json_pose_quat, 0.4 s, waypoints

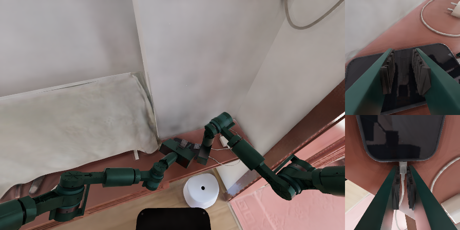R 423 -168 21, 12 -8 -99, 92 -38 14, 10. L 470 -77 37, 65 -43 -63, -57 -82 -2, 23. Base. Camera 63 -3 832, 61 0 -79, -1 -100 -1
{"right": {"position": [0.423, -0.168, 0.021], "rotation": [0.067, 0.829, 0.555, 0.028], "gripper": 0.010}, "left": {"position": [0.470, -0.077, 0.037], "rotation": [0.118, 0.861, -0.272, 0.412], "gripper": 0.023}, "base": [0.000, 0.000, 0.000]}

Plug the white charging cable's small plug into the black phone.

{"right": {"position": [0.427, -0.162, 0.025], "rotation": [0.067, 0.827, 0.556, 0.040], "gripper": 0.024}, "left": {"position": [0.469, -0.077, 0.035], "rotation": [0.121, 0.865, -0.269, 0.406], "gripper": 0.021}, "base": [0.000, 0.000, -0.001]}
